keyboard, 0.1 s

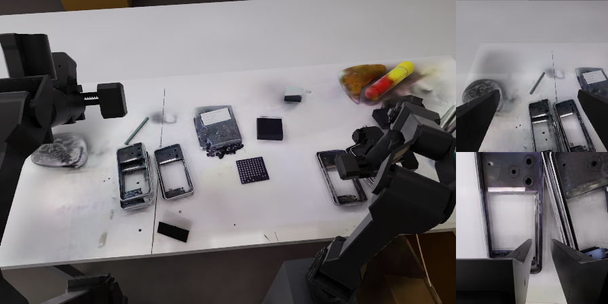R 352 654 400, -2 99 13, 99 0 13, 20. L -288 417 431, -9 63 77, 99 0 12, 86. Camera 709, 0 81 59, 100 0 0

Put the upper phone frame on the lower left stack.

R> f6 s1 x1
